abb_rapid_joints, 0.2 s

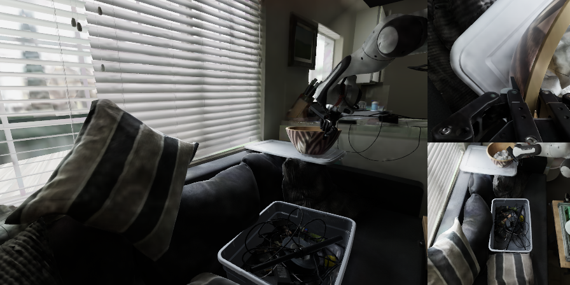R joints -31 36 -18 -93 26 147 68, 535 -566 163, 30 -22 -93, 69 -62 37, 16. Camera 211 690 392, 66 -72 -21, -74 -67 -3
MoveAbsJ [-31.4,36.1,-18.5,-92.8,26.0,147.1,67.8], vmax, fine, tool0;
g_MoveTo 15.6;

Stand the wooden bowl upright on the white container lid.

MoveAbsJ [-31.5,36.9,-18.4,-92.4,26.2,147.4,68.1], vmax, fine, tool0;
g_MoveTo 50.0;
